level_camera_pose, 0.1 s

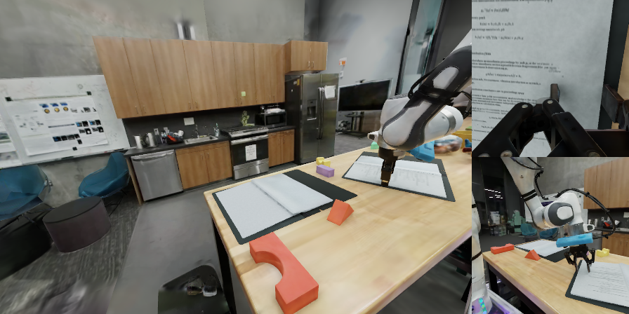R 589 351 607, 16 97 16, -71 23 -67, 45. Camera 369, -3 30 95, 100 10 0
R647588402516597516429523433045

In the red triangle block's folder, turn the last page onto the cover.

R648587402516597516430523432045
